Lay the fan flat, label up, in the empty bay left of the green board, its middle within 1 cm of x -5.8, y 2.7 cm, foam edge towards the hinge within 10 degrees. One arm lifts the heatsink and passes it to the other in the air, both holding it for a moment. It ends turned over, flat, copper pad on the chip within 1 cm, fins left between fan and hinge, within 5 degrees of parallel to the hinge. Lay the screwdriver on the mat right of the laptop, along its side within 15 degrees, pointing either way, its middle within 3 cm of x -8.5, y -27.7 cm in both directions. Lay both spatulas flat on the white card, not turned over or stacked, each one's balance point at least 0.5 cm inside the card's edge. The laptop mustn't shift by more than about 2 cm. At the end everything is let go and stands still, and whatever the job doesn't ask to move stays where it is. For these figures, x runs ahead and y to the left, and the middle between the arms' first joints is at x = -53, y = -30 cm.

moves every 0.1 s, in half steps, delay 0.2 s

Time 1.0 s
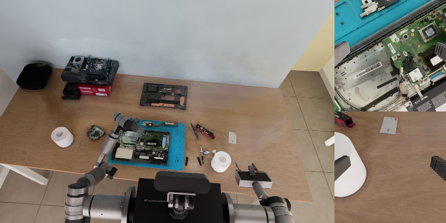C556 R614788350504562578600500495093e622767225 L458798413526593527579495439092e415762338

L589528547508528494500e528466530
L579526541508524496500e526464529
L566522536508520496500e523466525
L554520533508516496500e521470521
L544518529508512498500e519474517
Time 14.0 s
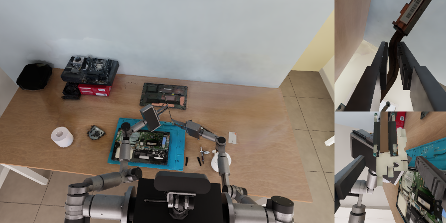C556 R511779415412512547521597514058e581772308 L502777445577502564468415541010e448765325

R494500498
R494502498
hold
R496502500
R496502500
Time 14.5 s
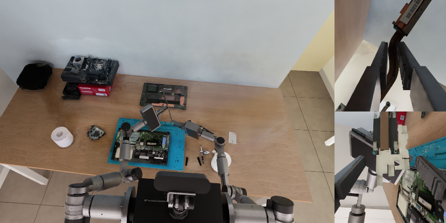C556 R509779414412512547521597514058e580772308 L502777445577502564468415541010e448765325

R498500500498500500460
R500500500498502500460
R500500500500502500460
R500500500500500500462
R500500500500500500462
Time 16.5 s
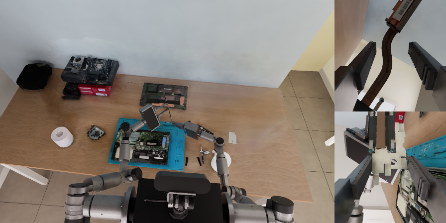C556 R509780414413513547522597513039e580772307 L501776444577501564468414540042e447765325

L429442478508518526530
L418434477510520529517
L416432477510520531500
L453462489505512518500
L486492499
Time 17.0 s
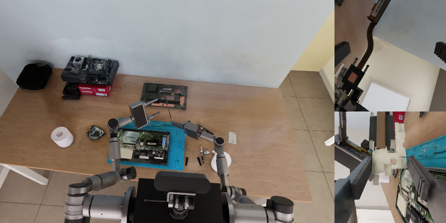C556 R509780414413513547522597512039e580772307 L485765438583513554488409539091e438767327

hold
hold
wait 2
L496504500502500504500e496500500
L486516499509504516500e480502503
L470536498516508529500e456502509
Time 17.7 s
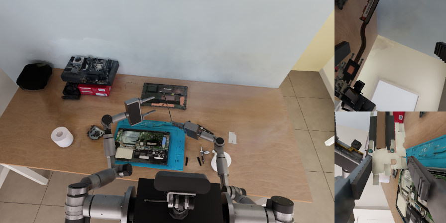C556 R509780414413513547522597512039e580772307 L481760437584515552494407537091e432766331

L452552497520512541500e436502510
L434566494525518553500e421498513
L413580489528522560500e407494512
L391590484526526567500e396488506
L370596478524532573500e390478504
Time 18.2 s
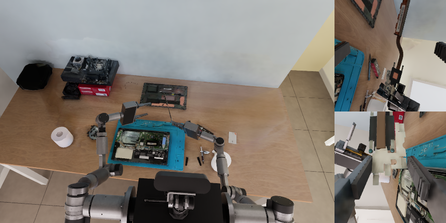C556 R509780414413513547522597512039e580772307 L469774436580537547533407517091e417765333

L350596473522536575500e386470501
L332590466516538573500e387462495
L317582457510538572500e391454490
L311568449504538568500e399450486
L310554443498538562500e409446485
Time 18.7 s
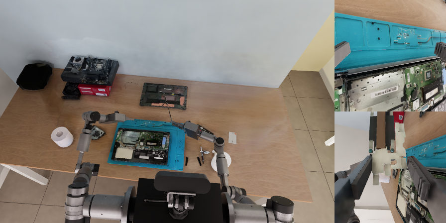C556 R509780414413513547522597512039e580772307 L430799428554576535584450479091e388758333

L322540442493534554500e421446483
L340524443491530545500e435450482
L369512450490524535500e449458485
L402506462492516527500e463468486
L445502477495510514500e479482491
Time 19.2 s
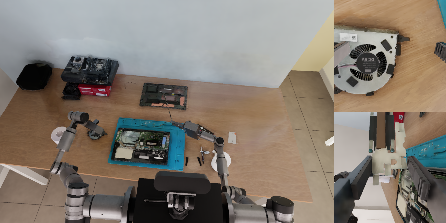C556 R509780414413513547522597512039e580772307 L384811412518597518586493450091e367745329

L480500493498504504500e492494496
L496500498
hold
hold
hold
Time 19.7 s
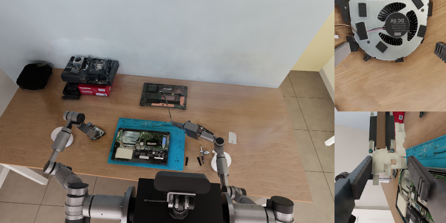C556 R509780414413513547522597512039e580771307 L374812408510599514583500445091e362741328

hold
R496502498502498498490e498498502
R484506497507494490490e496494508
R472512496517490481490e495490514
R460520494524486473490e491486521
R451526493530480466490e489480525
R447530491538476460490e488476531
R449534489541472455490e486474531
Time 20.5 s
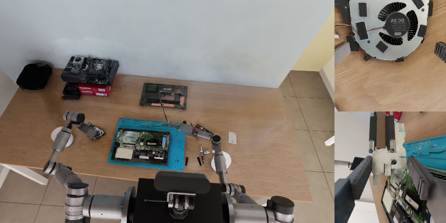C556 R502784413412522541536589530039e578769311 L374812408510599514584500445091e362741328

R451538487545468453490e484468533
R457538489547464451490e484466535
R465540488547460449490e484464535
R475540491549460451490e484464531
R486538493545460453490e484466527
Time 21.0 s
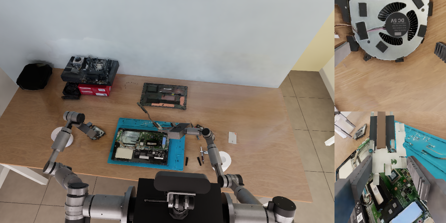C556 R489795410416547529550545574039e574761319 L374812408510599514584500445091e362741328

R494536494541460455490e486466527
R500530500538462460490e487468523
R506524502532466464490e487472519
R508518504526472470490e491478513
R506512504519480479490e492484508
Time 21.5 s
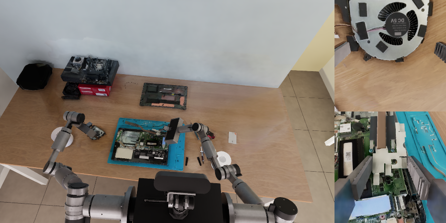C556 R487805408431569523524492597039e571753326 L374812408510599514584500445091e362741328

R504506504511490489490e496492504
R502502502504496496490e500498502
hold
hold
hold
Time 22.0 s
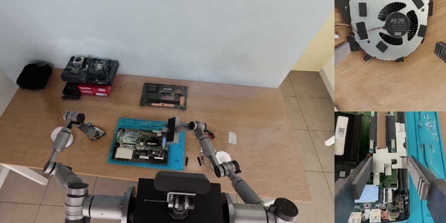C556 R488807409439575523509478597039e569749328 L374812408510599514584500445091e362741328

hold
R496506498502500502490
R492512494
R490514493502500502490
R490512493504498502490
R494514494
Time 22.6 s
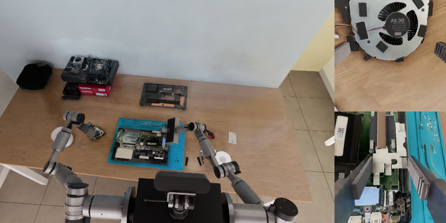C556 R487808408438575524509476597039e569750327 L374812408510599514584500445091e362741328

R498516498
R500514500
R500510500
R500506500
R500504500
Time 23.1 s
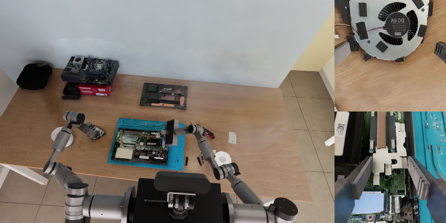C556 R486812407437574525508475596039e569751326 L374812408510599514584500445091e362741328

R500504500500500500514
R500502502500500500512
R500500500500500498509
hold
hold
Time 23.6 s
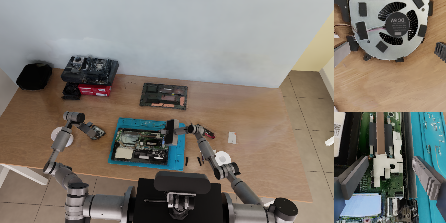C556 R486812408437573525509474596051e569751326 L374812408510599514584500445091e362741328

hold
R500486500
R500472500
R516446505500518500500
R533424508500534500500
R534420504500536500500
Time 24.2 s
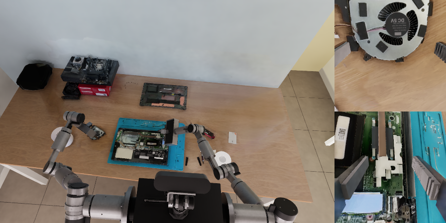C556 R487807408438574527512475596051e568752325 L374812408510599514584500445091e362741328

R534418506500536500500
R535418508502536500500
R537418508502536500500
R535418508500536500500
R535416510500536498500
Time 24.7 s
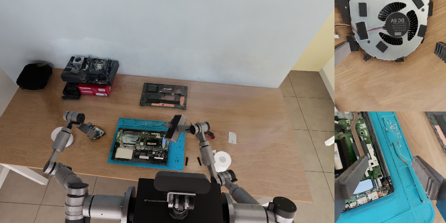C556 R496785410451574546544475586051e565757318 L374812408510599514584500445091e362741328

R518450505502520498500
R502486500
hold
hold
hold
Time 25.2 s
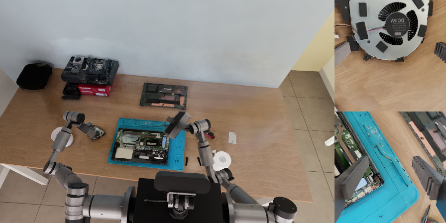C556 R501772411461574555560475576051e561754318 L374812408510599514584500445091e362741328

L498508500
L496514502
L496516500
L498518500
L498518500
L496516500
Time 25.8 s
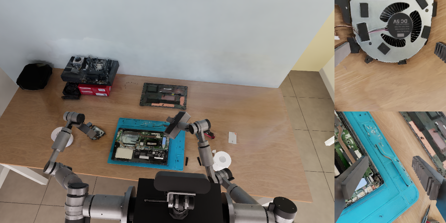C556 R501772411461574555560475576051e561754318 L373814409510598515583500445091e363742328

L498518500
L500518500
L500512500
L500506500
L500506500
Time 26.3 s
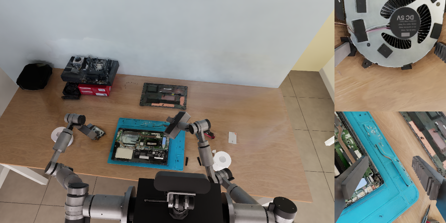C556 R501772411461574555560475576051e561754318 L372818409510598515584500445091e364743328

L500504500
L500504500
L500506500
L500506500
L500504500
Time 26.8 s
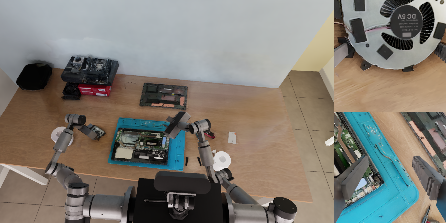C556 R501772411461574555560475576051e561754318 L372819409510598515584500445091e364743328

L500500500
hold
L500500500
L500498498
L502498498
hold
L500500498500500500460
L500500498500500500460
L500500500500500500460
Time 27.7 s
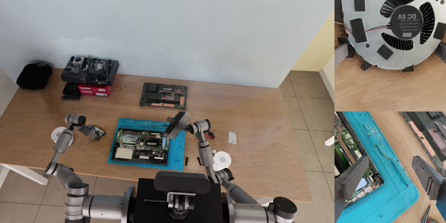C556 R501772411461574555560475576051e561754318 L373819409510598515583500445088e364743327

L500500500500500500460
L500500500500500500460
L500486500
L500472500
L510450497500482500490
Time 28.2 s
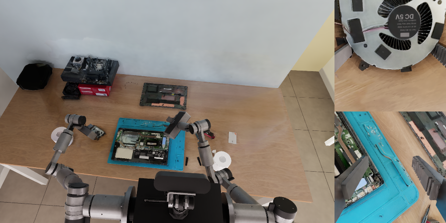C556 R501772411461574555560475576051e561754318 L372819408510598515583500445084e364743327

L522432495500466500490
L526430492500464500490
L526430494500464500490
L526430494500464500490
L526430494500464500490
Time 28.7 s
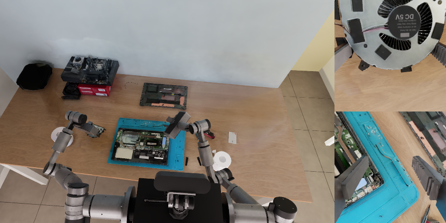C556 R501772411461574555560475576051e561754318 L377805406506599515594499467084e362742327

L514460499500482500490
L502490502
hold
hold
hold
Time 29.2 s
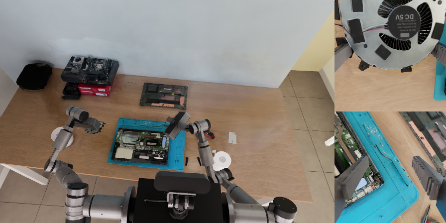C556 R501772411461574555560475576051e561754318 L381793406503599517599499485084e364740330

L512506499e504504502
L542522494498498504490e516514507
L579538485496496506490e531526514
L613548477496496504490e543534517
L636550470498498504490e551540519
L648544463502498502490e557542517
L648534459504498498490e557540513
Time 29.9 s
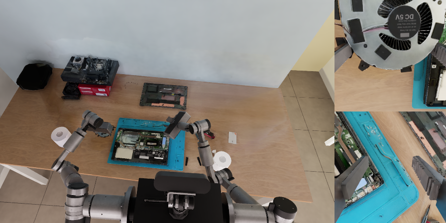C556 R501772411461574555560475576051e561754318 L401802402499599515599503489084e371746332

L634522458506498496490e553534511
L604512466506498496490e543526508
L565506478e526514504
L524502493e510506501
hold
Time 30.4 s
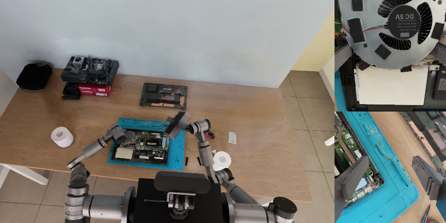C556 R501772411461574555560475576051e561754318 L434809392500598518600501491084e383754336

hold
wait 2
L500508500
L500518502
L500520502
L500518500
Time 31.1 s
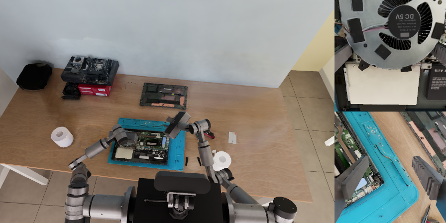C556 R501772411461574555560475576051e561754318 L436810392501598518600501491084e385755336

L500512500
L500510500
L500508500
L500506498
L500502502
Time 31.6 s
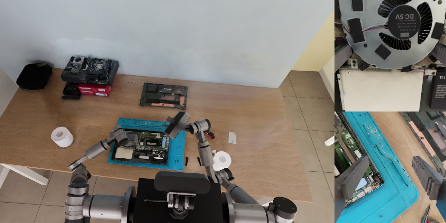C556 R501772411461574555560475576051e561754318 L436813392501598519600501491084e385757335

L502500506
L504498508
L504498508
L502498506
L502498506
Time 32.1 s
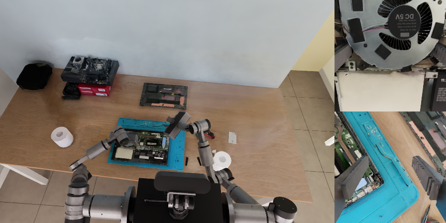C556 R501772411461574555560475576051e561754318 L436814393501598518600501491084e386757335

L502498504500500500514
L502500502500500500509
L500500500500502500506
hold
hold
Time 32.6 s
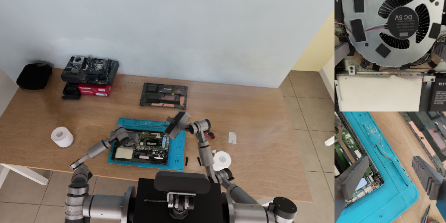C556 R501772411461574555560475576051e561754318 L437814394500598518600501491093e386756336

hold
L500486500
L500472500
L490436495
L477406489
L473396490
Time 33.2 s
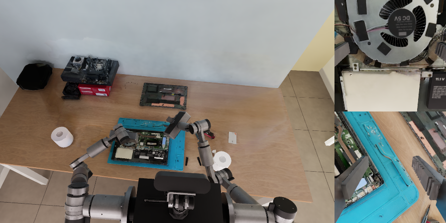C556 R501772411461574555560475576051e561754318 L436809394500598518600502490093e386755337

L473396488
L486440495
L496486500
hold
hold
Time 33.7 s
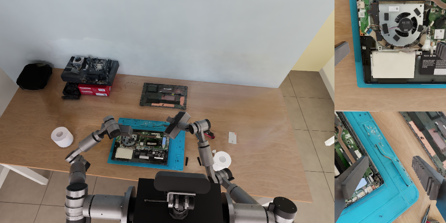C556 R501772411461574555560475576051e561754318 L432787392501598520600501490093e383746342

hold
R521522509494506500500e508502508
R576574528476524497500e531502524
R641626542460546496500e555500543
R683646539452562495500e573498550
R694638525452566495500e577492550
R669604510462556498500e566492540
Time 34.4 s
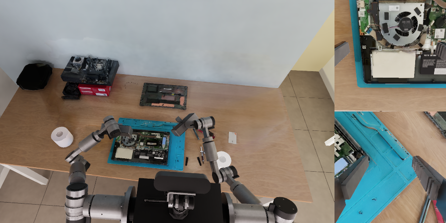C556 R522792417475586545577490562051e568754323 L431787392501598519600501490093e383746342

R608562500476536499500e543496523
R542520500492512498500e517498509
R508502500
hold
hold
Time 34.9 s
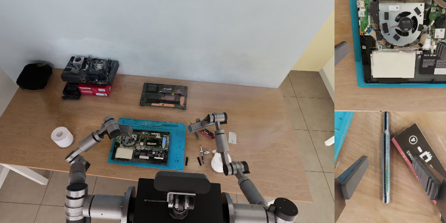C556 R553811419490595529594499533051e581753331 L431787392501598519600501490093e383746342

hold
hold
R498506496500500500478
R498512492500500500478
R500514492500500500488
R498512492
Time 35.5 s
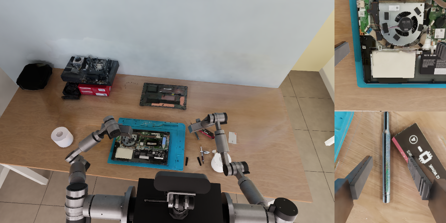C556 R553812418490595529594499533037e581753331 L431787392501598519600501490093e383746342

R497512490
R499514490
R500516494
R500518498
R500512500
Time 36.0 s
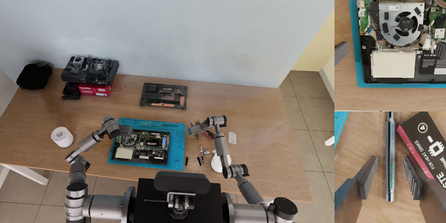C556 R552815416490595529594500533030e581756328 L431787392501598519600501490093e383746342

R500506500
R500504500
R500504500
R500504500
R500506500
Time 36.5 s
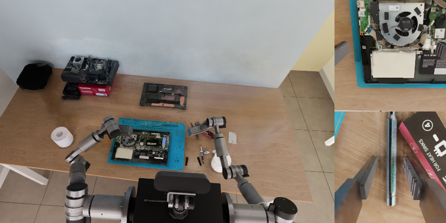C556 R552818416490595529594500533030e581757328 L431787392501598519600501490093e383746342

R500506500
R500504500
R500504500
R500506500
R500506500
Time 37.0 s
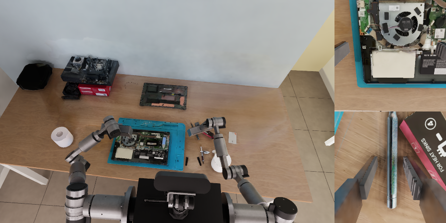C556 R552819416490595529594500533030e581757327 L431787392501598519600501490093e383746342

R500504500
R500504500
R500500500
hold
R500500498
R500498498
hold
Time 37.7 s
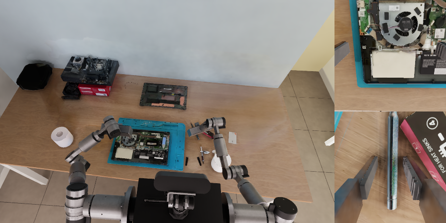C556 R551819416490595529594500534030e581757327 L431787392501598519600501490093e383746342

R500500500500500500471
R500500500500500500471
R500500500500500500483
R500500500500500500490
R500500500500500500490
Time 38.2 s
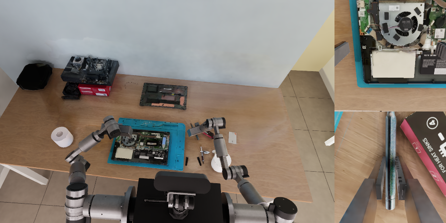C556 R551819416490595530594500534011e581757327 L431787392501598519600501490093e383746342

R502500500500500500490
R500486500
R500472500
R492444492
R481420485
R485452491
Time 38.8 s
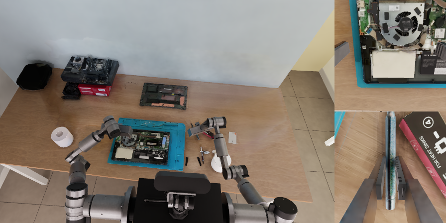C556 R552815415490595529594500534011e581757327 L431787392501598519600501490093e383746342

R496490498
hold
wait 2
R496500498e500500500
R484500493500504500490e496500498
R469500484498508500490e490500497
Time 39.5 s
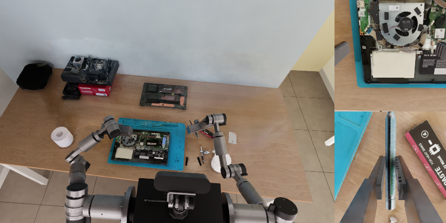C556 R549806414490595530594500534011e578755328 L431787392501598519600501490093e383746342

R455502477498512500490e486498495
R442504467498514500490e482500493
R436504460498516500490e479500491
R433506456498518500490e479500489
R433508452498518500490e477500489
